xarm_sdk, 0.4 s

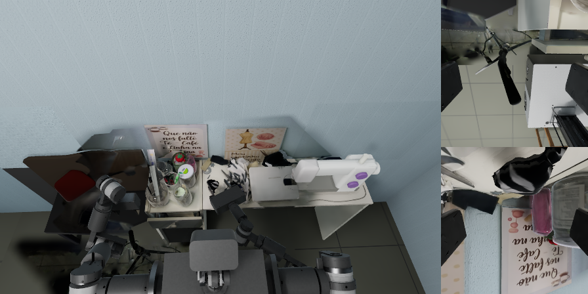R 503 -29 72, 83 39 -40, -42 91 -1, 86. L 369 405 99, -2 -2 -100, -1 -100 2, 86. Camera -91 -6 1293, 57 -3 -82, -4 -100 1
right.set_servo_cartesian([503.4, -28.9, 72.1, -179.0, 66.6, -154.0])
right.set_gripper_position(849)
left.set_servo_cartesian([369.2, 405.0, 99.0, 178.6, 1.0, -0.4])
left.set_gripper_position(850)

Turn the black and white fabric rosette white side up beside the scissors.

right.set_servo_cartesian([462.9, -47.2, 78.2, -179.3, 66.2, -154.3])
right.set_gripper_position(850)
